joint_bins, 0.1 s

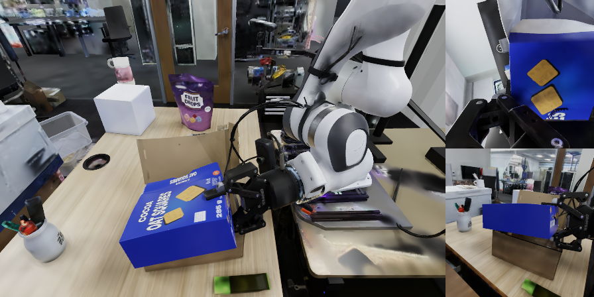R joints 28 -7 28 -164 -140 114 96, 389 330 189, 94 34 -10, -19 24 -95, 71. Camera 370 591 537, 0 -80 -60, -100 0 0

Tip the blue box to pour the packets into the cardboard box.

128 129 128 128 129 126 135 206
